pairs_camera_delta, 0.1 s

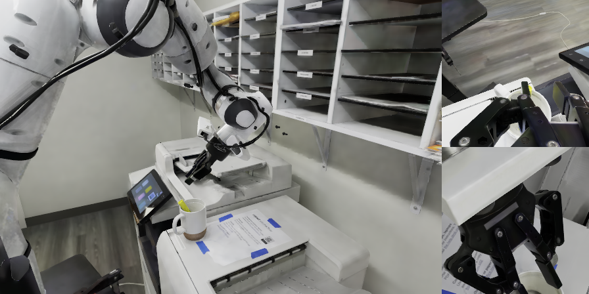R -101 100 861, -69 69 21, -7 -35 93, 34. Camera 586, -1 -95 -33

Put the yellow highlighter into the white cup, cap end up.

position x=-3 y=+1 z=-6 rotation rx=-1.9 ry=+0.2 rz=+0.8
